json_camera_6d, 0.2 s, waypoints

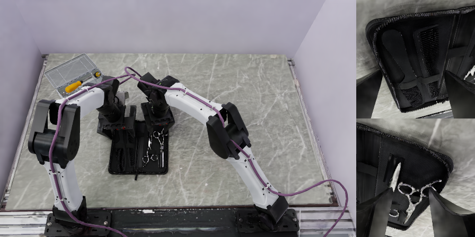R -78 42 1052, -21 43 88, 93 -18 31, 50. L -212 61 1045, 20 44 87, 98 -7 -19, 88. Camera 960, 4 -51 -86
{"right": {"position": [-0.078, 0.042, 1.052], "rotation": [-0.293, -0.885, 0.362, 0.933, -0.182, 0.310], "gripper": 0.050}, "left": {"position": [-0.212, 0.061, 1.045], "rotation": [0.018, -0.893, 0.450, 0.979, -0.074, -0.188], "gripper": 0.088}}

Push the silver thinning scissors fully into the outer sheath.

{"right": {"position": [-0.088, 0.040, 1.041], "rotation": [-0.297, -0.884, 0.360, 0.926, -0.175, 0.336], "gripper": 0.066}, "left": {"position": [-0.202, 0.061, 1.049], "rotation": [0.033, -0.897, 0.441, 0.969, -0.079, -0.233], "gripper": 0.088}}
